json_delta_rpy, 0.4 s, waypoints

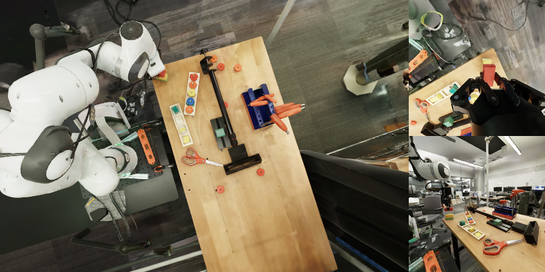R 291 344 100, -1 0 -100, 48 87 -1, 32. Camera 410 -55 1072, 1 6 -100, 97 -26 -1

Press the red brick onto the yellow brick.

{"arm": {"position": {"x": -0.1, "y": 4.8, "z": -26.4}, "rotation": {"roll": 0.3, "pitch": -0.4, "yaw": 0.7}, "grip": 0.00}}
